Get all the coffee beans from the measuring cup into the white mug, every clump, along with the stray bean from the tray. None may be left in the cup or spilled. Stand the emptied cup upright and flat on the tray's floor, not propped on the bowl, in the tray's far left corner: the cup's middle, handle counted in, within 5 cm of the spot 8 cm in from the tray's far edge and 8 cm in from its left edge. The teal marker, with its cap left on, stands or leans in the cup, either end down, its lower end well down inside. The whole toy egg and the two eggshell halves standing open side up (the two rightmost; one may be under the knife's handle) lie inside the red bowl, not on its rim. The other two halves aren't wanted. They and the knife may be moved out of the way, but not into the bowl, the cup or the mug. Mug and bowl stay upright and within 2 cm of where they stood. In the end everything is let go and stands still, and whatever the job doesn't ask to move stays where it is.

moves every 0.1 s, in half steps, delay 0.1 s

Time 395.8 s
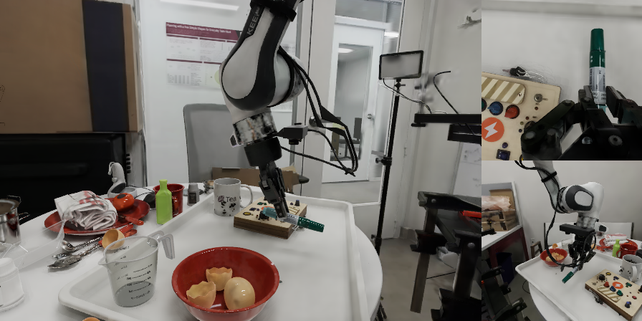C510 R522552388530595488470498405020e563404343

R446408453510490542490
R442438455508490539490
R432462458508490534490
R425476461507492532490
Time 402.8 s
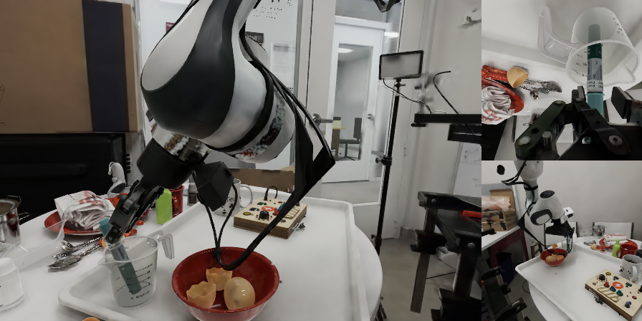C510 R450549349442582504494500400038e555420347

hold
hold
R504500498
R504500498
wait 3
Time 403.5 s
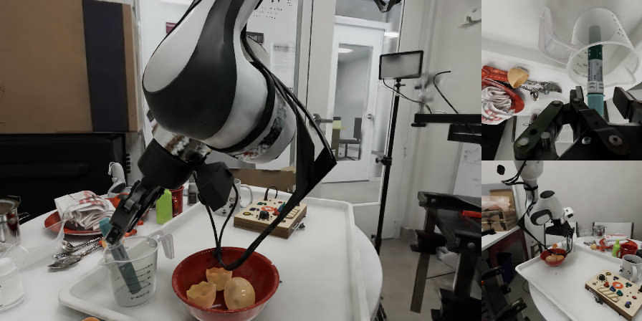C510 R450549349442582504494500400040e555419347

R523472497499496494500
R546446498500492487500
R572446502501488479482
R595454507501486475482
R610466511504486471485
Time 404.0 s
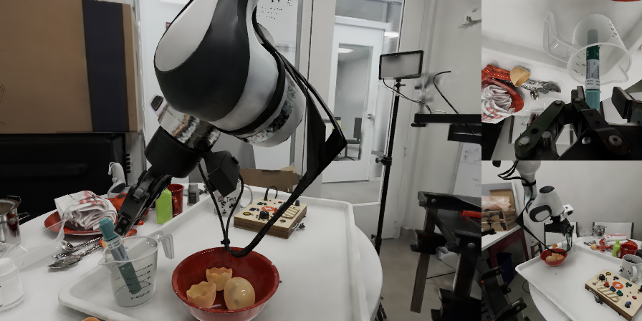C510 R455545349446584502498501400032e558413346

R590480507502490477495
R589494505504488476500
R589504505502486477500
R597512508503484474500
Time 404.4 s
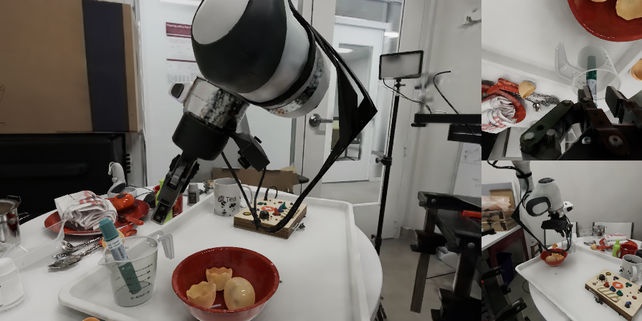C510 R467542351454589501502502400022e563404343

R577508507503488479500
R578504509503486479500
R580504505502484477500
R589506505501482475500
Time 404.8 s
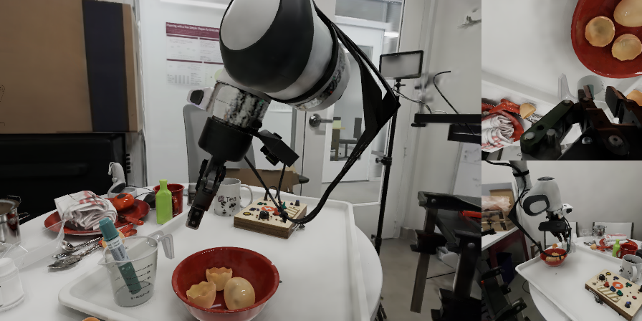C510 R481545354465594500507503400022e567399341

R570500506502484481500
R572500505502484481500
R577502507503482479500
R587504509502480477500
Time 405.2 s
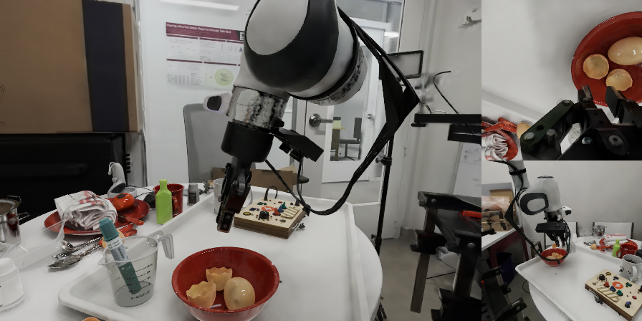C510 R494547355476597499513503401022e570396338

R565500506502484481500
R565506506502484481500
R565510506501482479500
R566514508501482479500
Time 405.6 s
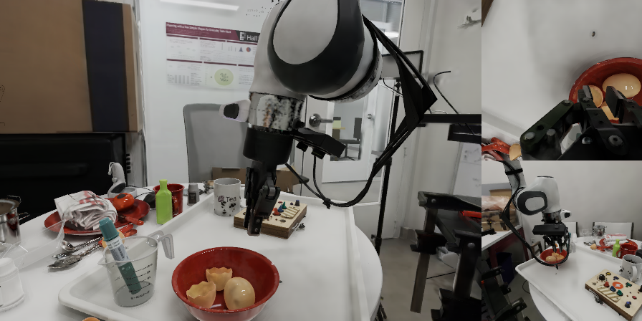C510 R504549357485599500518502402022e572394336

R557512508502484481500
R537518507500486487500
R519520502500488491500
R505524502501490493500
